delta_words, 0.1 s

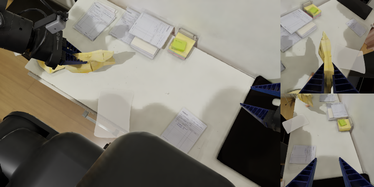R 283 495 111, -58 69 44, 60 0 80, 54. L -171 556 242, 76 64 -5, 13 -24 -96, 16. Camera 699, 0 97 23, 100 0 0

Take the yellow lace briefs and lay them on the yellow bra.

R right 0 tipaway 0 open 1 L left 35 down 4 near 3 tipnear 4 ccw 5 close 16
